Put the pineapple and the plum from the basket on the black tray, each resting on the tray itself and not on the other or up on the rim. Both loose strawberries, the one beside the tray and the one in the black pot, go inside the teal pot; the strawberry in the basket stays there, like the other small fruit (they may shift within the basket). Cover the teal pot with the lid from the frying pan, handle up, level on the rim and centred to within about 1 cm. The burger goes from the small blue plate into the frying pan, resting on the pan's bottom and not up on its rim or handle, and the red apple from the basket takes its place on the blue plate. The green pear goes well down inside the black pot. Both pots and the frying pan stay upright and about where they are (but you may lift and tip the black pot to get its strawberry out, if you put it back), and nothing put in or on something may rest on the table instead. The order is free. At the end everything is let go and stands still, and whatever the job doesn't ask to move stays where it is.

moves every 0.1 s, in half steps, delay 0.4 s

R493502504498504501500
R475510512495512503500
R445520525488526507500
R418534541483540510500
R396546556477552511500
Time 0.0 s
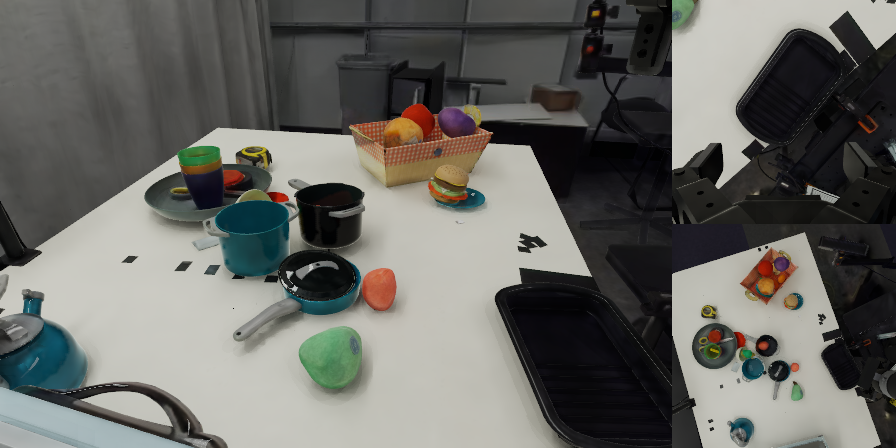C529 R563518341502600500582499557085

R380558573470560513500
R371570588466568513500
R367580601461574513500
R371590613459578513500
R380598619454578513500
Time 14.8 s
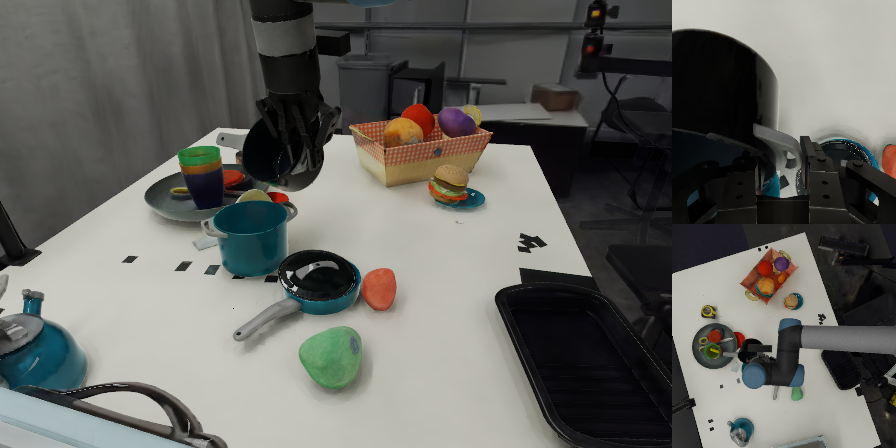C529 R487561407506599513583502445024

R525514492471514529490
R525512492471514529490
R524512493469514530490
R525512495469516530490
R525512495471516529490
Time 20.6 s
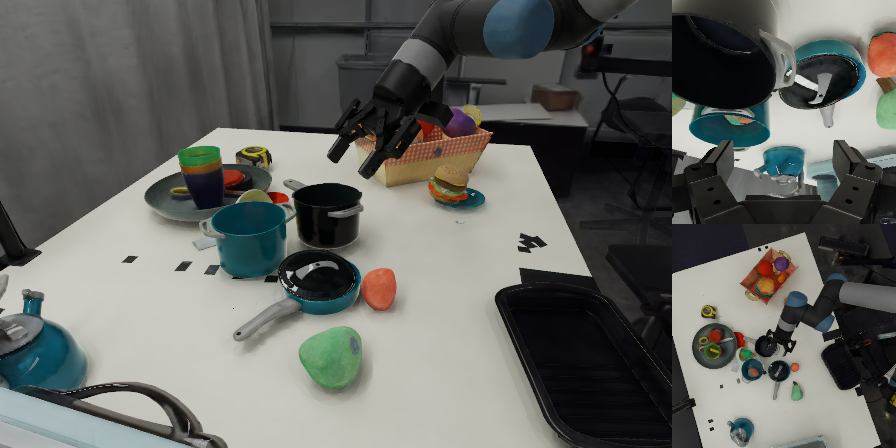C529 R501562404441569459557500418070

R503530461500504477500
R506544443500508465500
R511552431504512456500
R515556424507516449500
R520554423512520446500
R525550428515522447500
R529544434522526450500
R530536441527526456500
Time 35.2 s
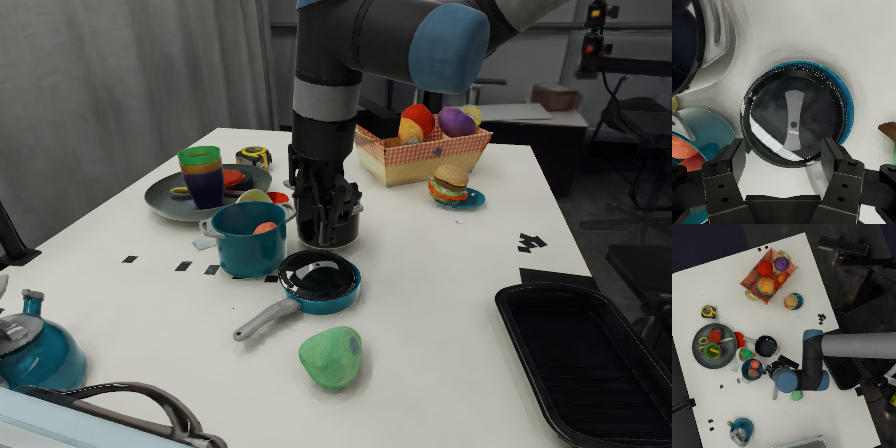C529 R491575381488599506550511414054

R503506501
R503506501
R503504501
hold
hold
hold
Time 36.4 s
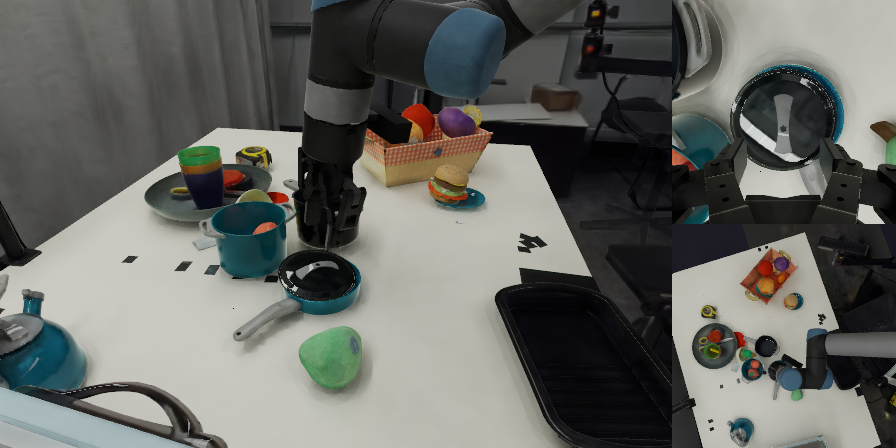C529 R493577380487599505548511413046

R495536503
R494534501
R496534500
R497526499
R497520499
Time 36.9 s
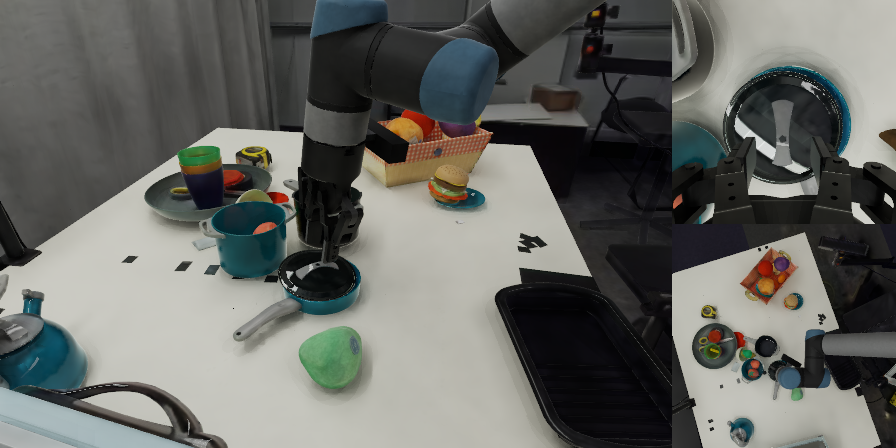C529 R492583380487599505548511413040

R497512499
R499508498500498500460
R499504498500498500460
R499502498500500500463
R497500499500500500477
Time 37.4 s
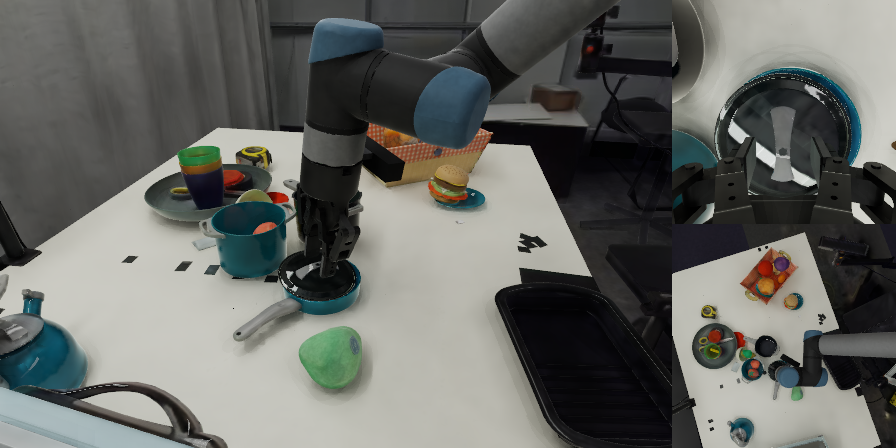C529 R491589381487599505548511413040

R498500501500500500488
R498500501502500499488
R500500500500500500488
hold
hold
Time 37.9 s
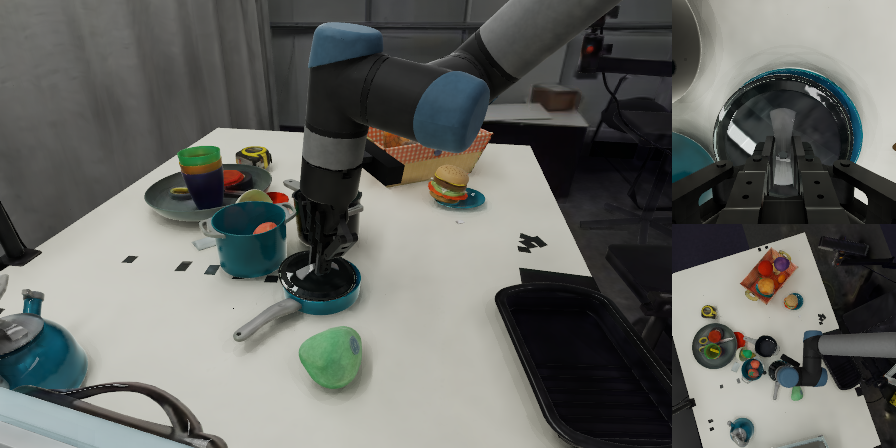C529 R491590381487599505548511413011

hold
hold
R500488500
R500476500
R498466501
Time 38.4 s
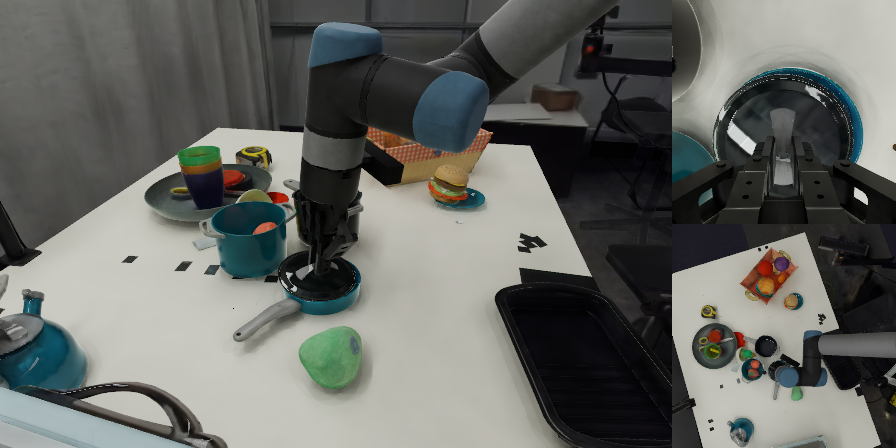C529 R491590381487599505548511413011

R498462501
R498460501
R498466501
R497466502
R497464502
R497458502
R498458501
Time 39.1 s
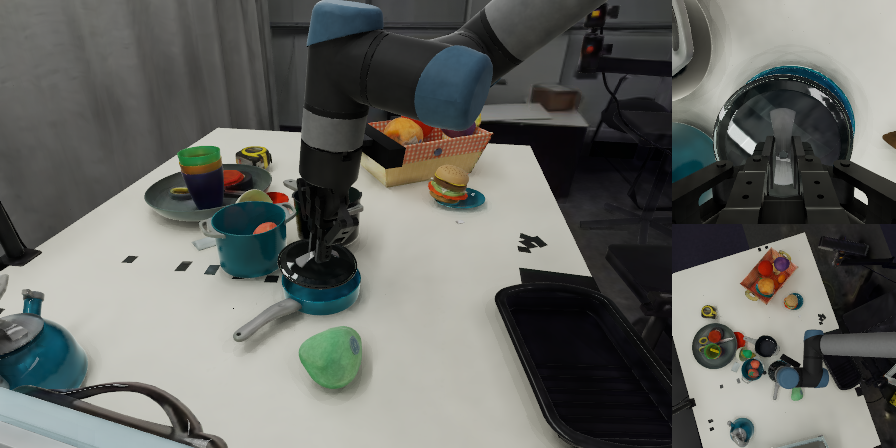C529 R492584380488599505548510413011

R497458502
R497466502
R497478502
R498488501
R498492501
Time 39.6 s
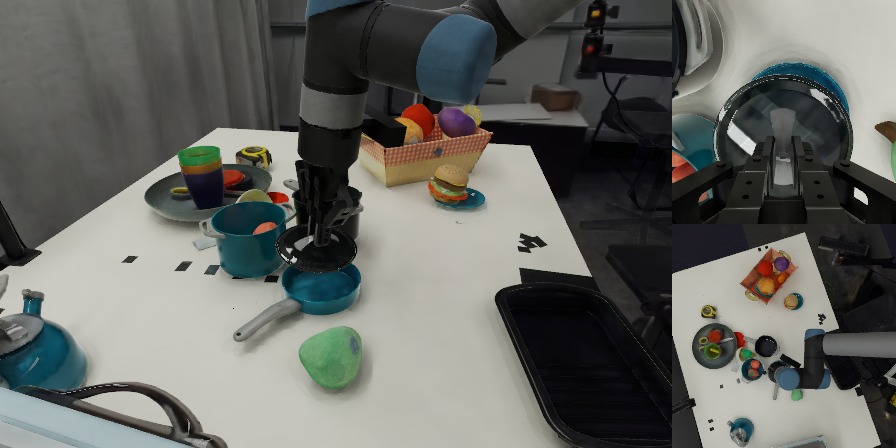C529 R491577380488599505548510413011

R498492501
R498494501
hold
hold
hold
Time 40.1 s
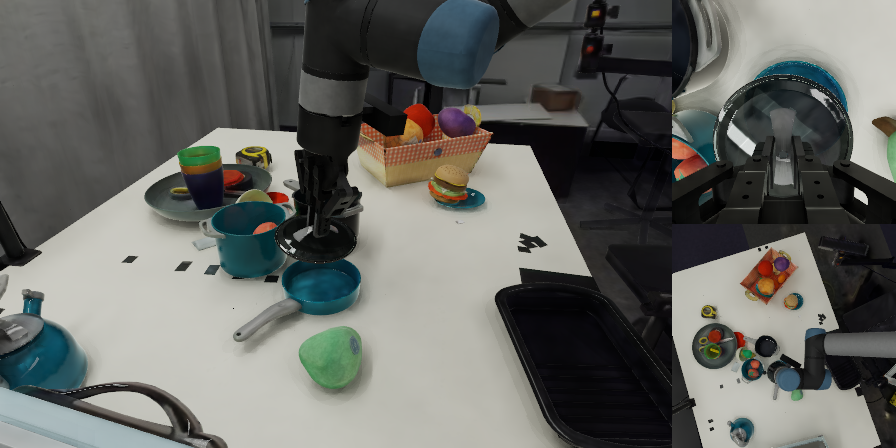C529 R491574381487599505548510413011

hold
R491498505
R473496521500500496490
R446492539498500492490
R426490555497500490490
R414490562494500490490
R413492565495500487490
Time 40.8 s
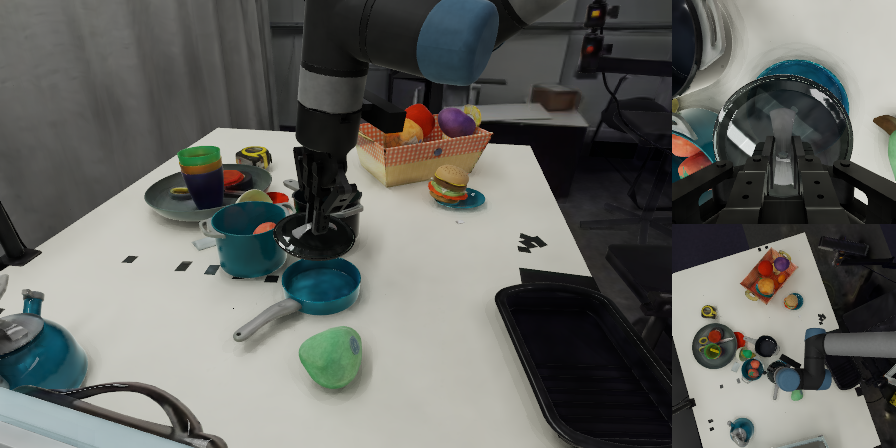C529 R490573381487599505548511413011

R419494564495500487490
R435498555496500489490
R450500541495500491490
R470504524497500495490
R487508513
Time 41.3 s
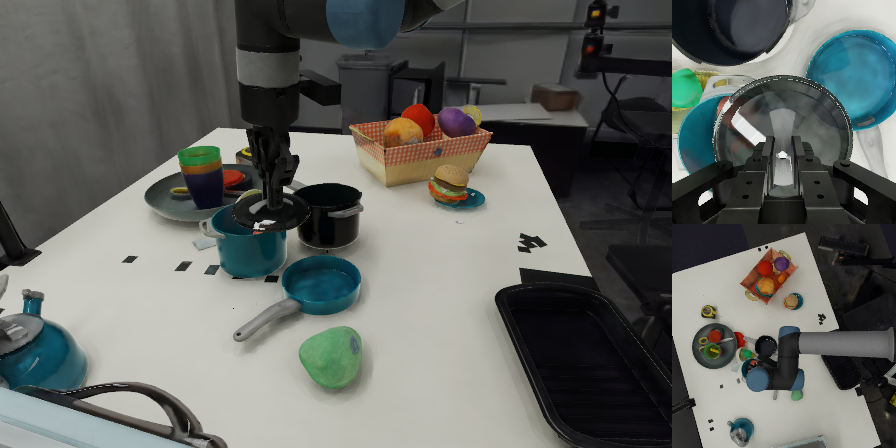C529 R473569394495600502549504413011

R500510504
R502508503
R502508503
R502508503
R502508503
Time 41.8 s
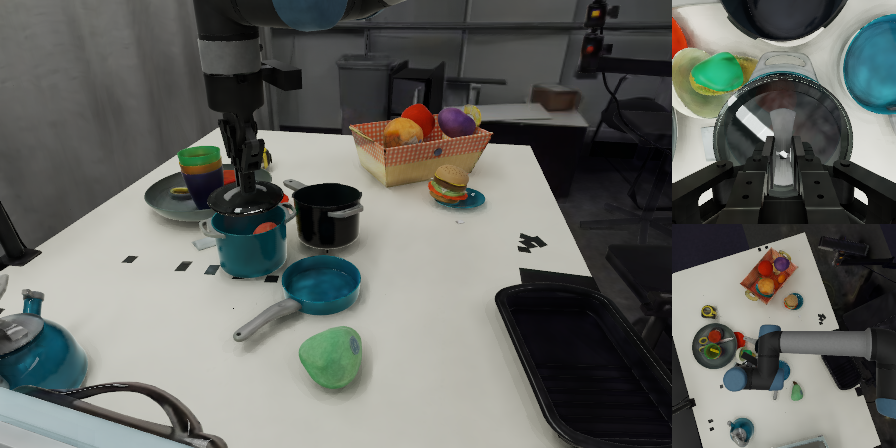C529 R464568400499600500549501413011

R503506501
R503504501
hold
hold
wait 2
R500512500
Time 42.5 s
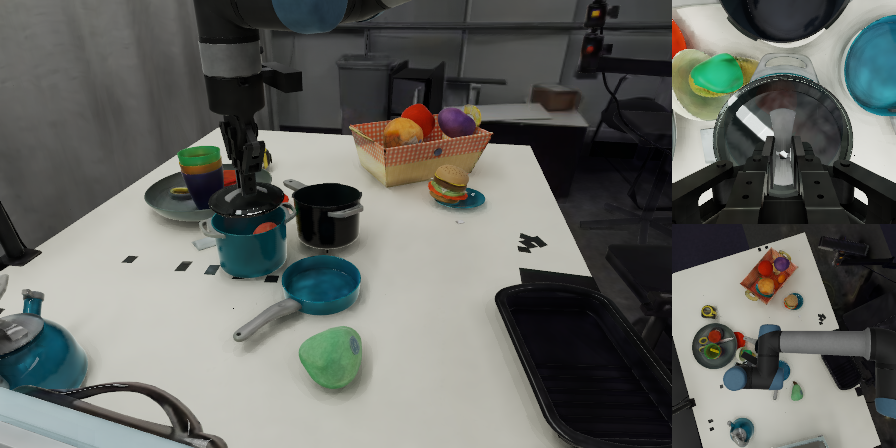C529 R464569401500600500549500413011

R500522500
R500530500
R500526500
R500518500
R500514500
R500514500
R500512500499500498528
R502506499499500498528
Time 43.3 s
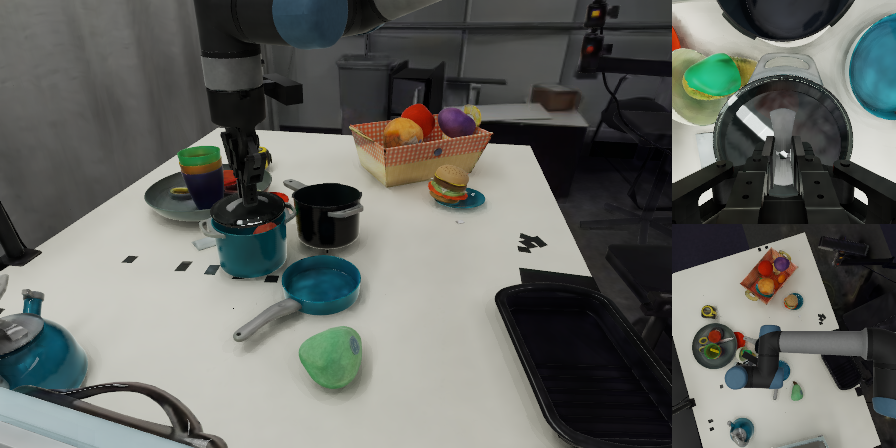C529 R464573401500600500549500413011

R502502499500500500528
R500500500500500500518
R500498500500500500507
R498494501
R500498500
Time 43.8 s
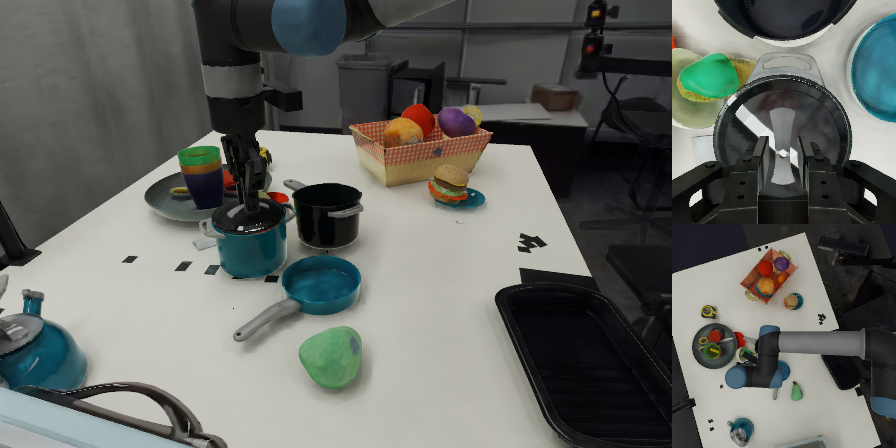C529 R464575401500600500549500413027

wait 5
R500486500
R500474500
R500470500
R498470501501500502540
R498468501501500502540
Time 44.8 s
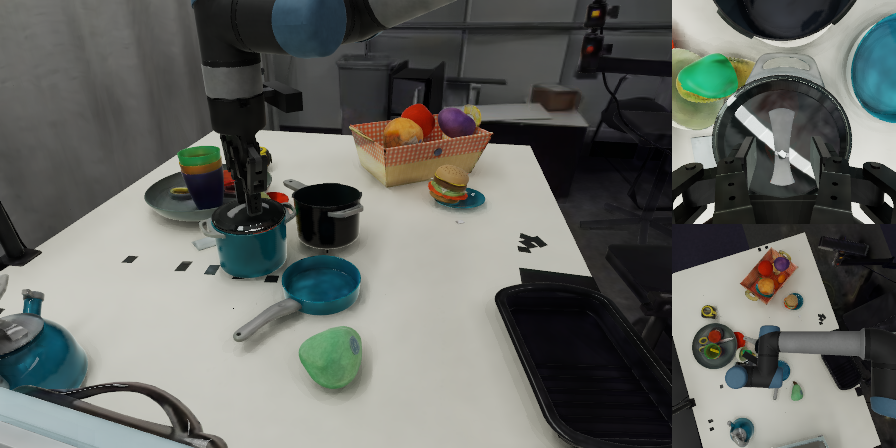C529 R464575401500600500549499413039

R498470501500500500540
R498482501500500500532
R498492501500500500520
R498498501500500500509
hold
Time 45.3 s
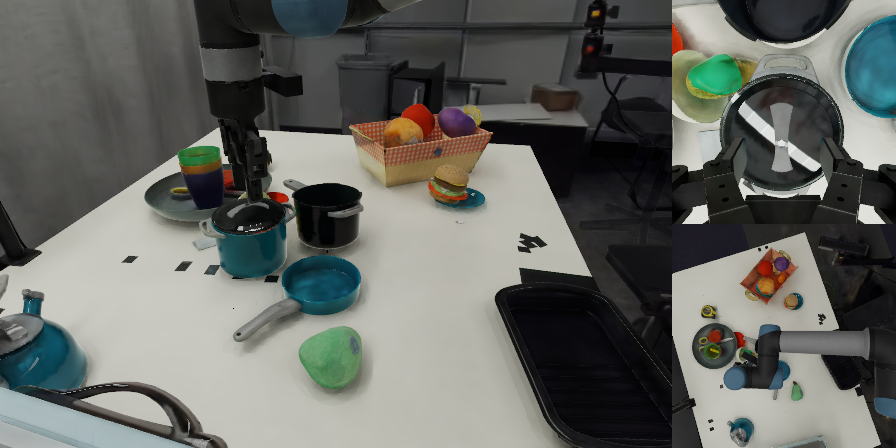C529 R465569401500600500549500413059

hold
hold
hold
R515506517502500499500
R558516563509496495500
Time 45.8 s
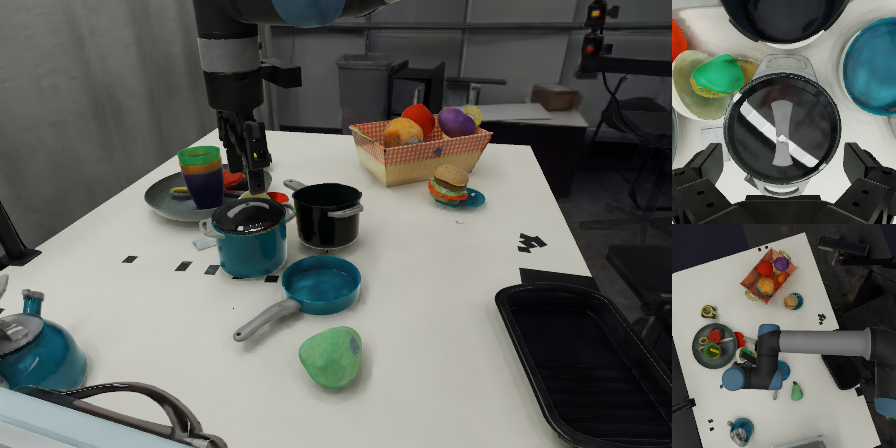C529 R464567401500600500549500413085

R624528624516492491500
R691536671522488482500
R743538684524488477500
R668522617515492482500
R684520600512492481500
R706518590512492477500
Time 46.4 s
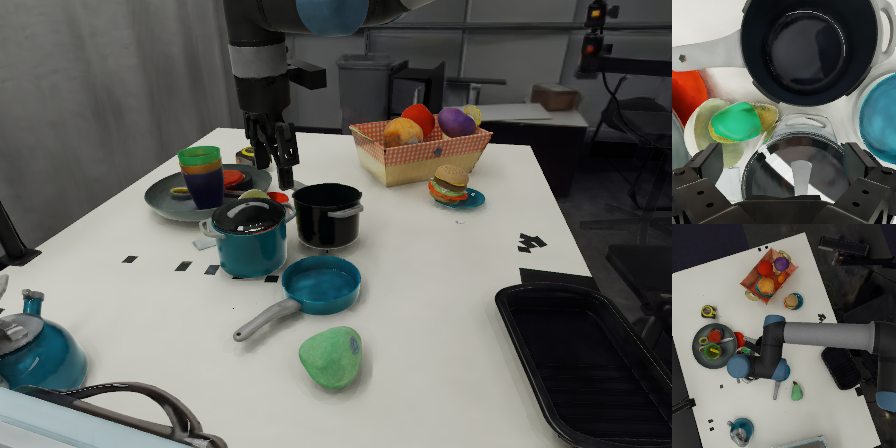C529 R478571415504600506552503415085

R769524602514490469500
R720514566510492473500
R643508534503496482500
R567502512500498493500
R517500502
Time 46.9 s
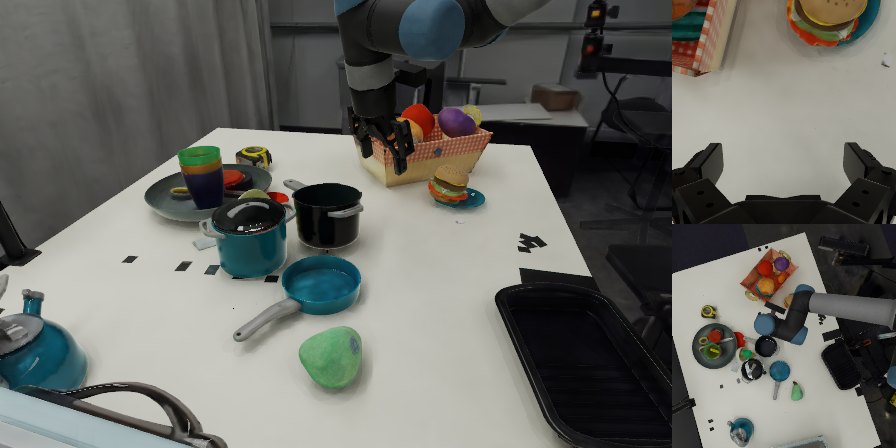C529 R526578444521596519559504419085

hold
hold
hold
R503510501
R508522505
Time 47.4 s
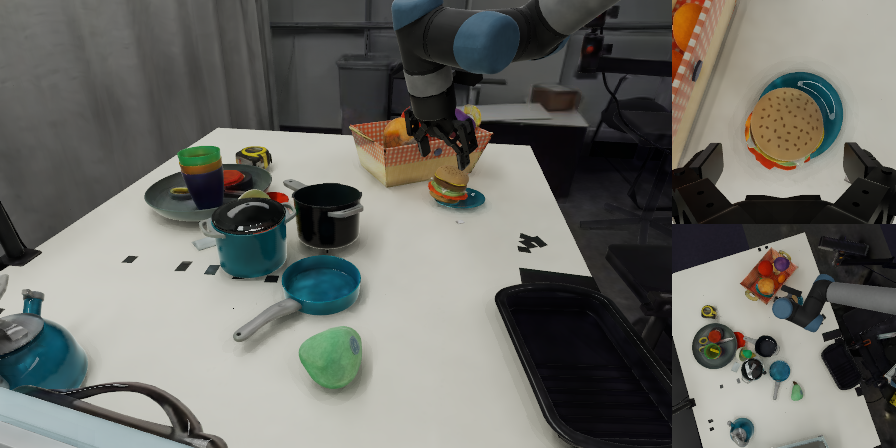C529 R550579451529593523561500421085

R510530506
R511534507
R508528505
R508530505
R509530504
R512536505
R510536506
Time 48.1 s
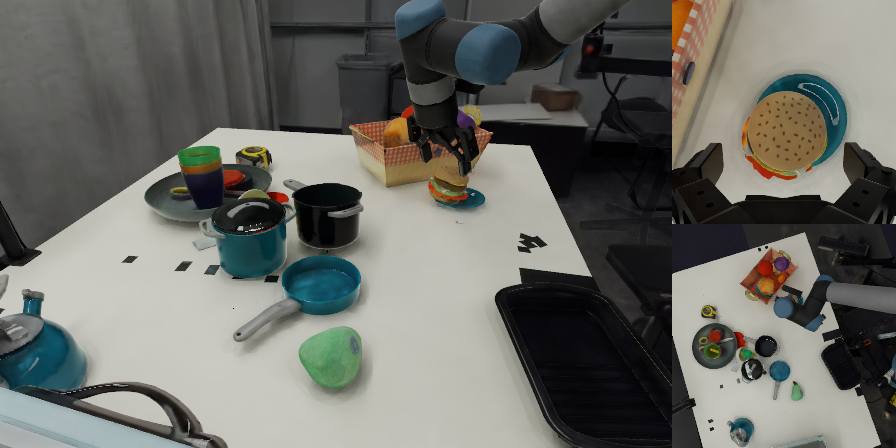C529 R552583452529593523561500421085

R508530505
R506524503
R505518501
R503514498499500498460
R502508499499500498460
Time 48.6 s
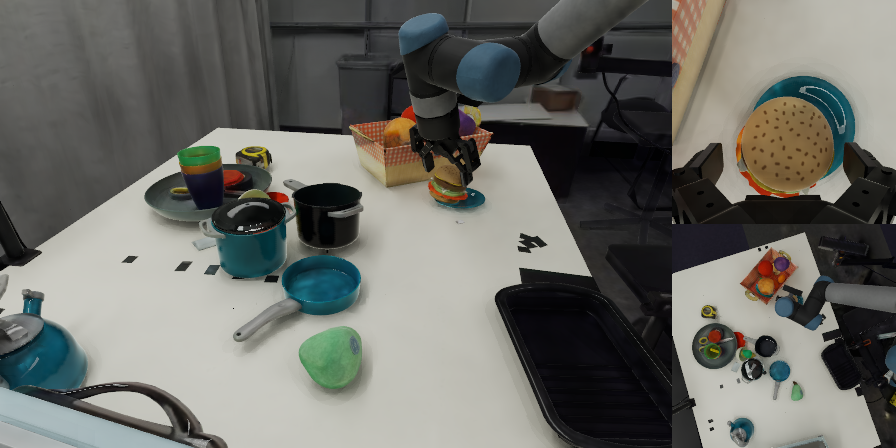C529 R554589453529593523561500421085

R501506497499500498460
R499506498500500500460
R501506497500500500460
R501508497498500501460
R501508497497500499460
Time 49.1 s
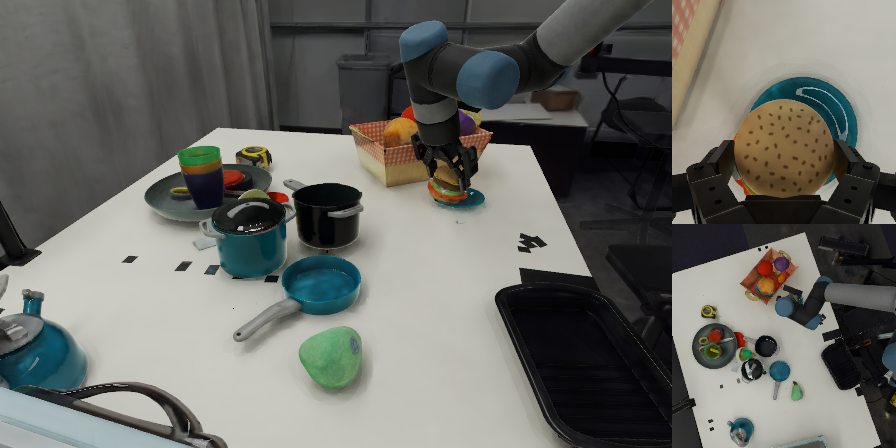C529 R554591454530593523561500421065

R501508497
R500506496
R500508496
R500508496
R500496496
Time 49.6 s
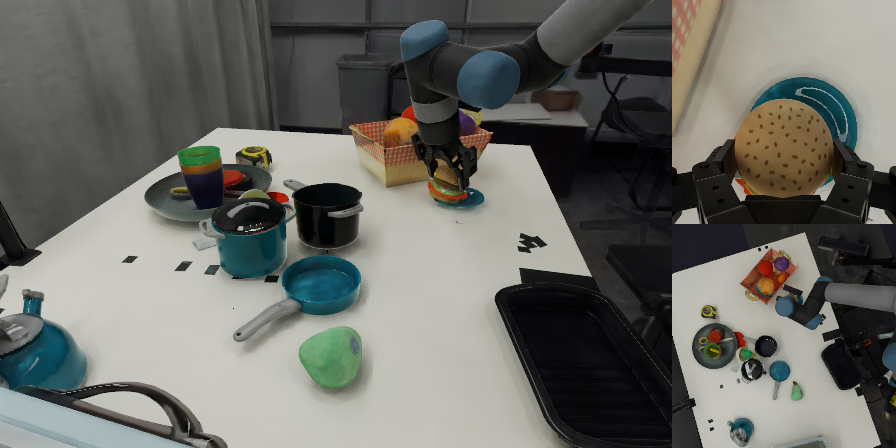C529 R554591454530593523561500421063

R500484496
R499472498
R497468499
R497466499
R497466499
R497464502
R497464502
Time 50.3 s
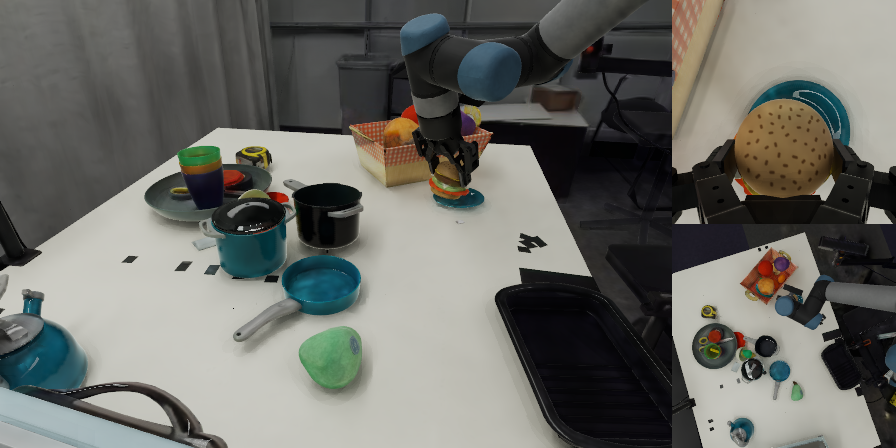C529 R555588454530593522561499421062

R497472502
R497484502
R495494503
R497496502
R497498502
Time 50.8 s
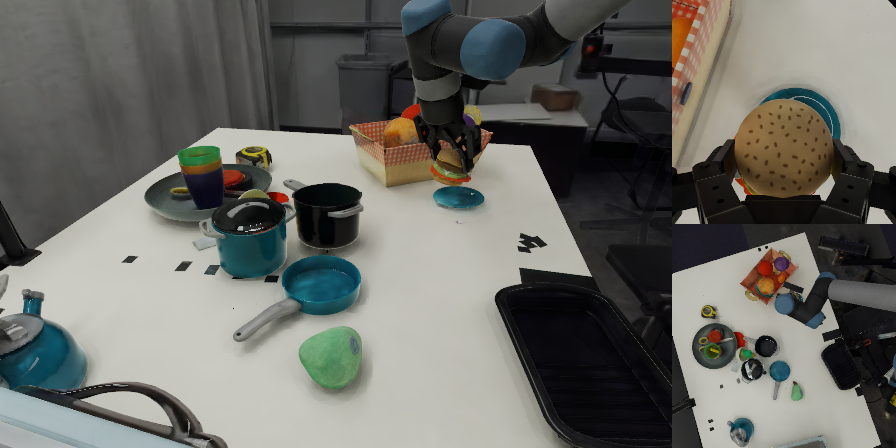C529 R555581453530593522561499421062

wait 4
R480496489500496500490
R431484454500482500490
R367470404500462500490
R314454349500444500490
R288444305500432500490
R361458362500454500490
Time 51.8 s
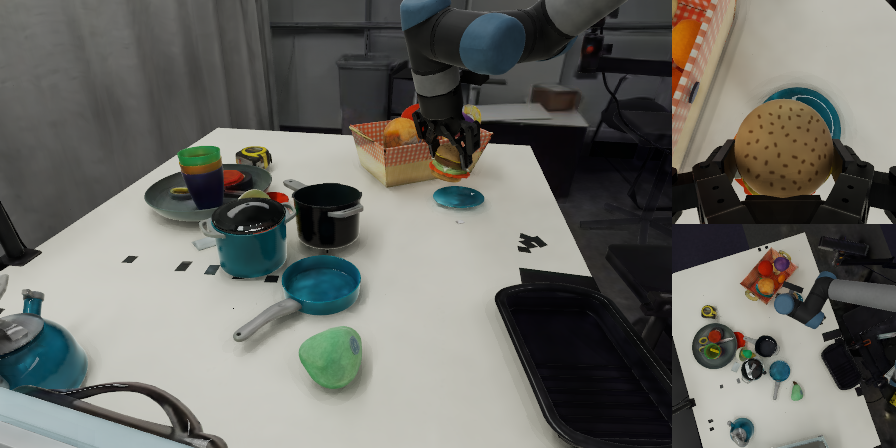C529 R552579452530593523562499422062

R368456343501452502490
R373454319500450500490
R389460338500456500490
R416464352500462500490
R435468369501466502490
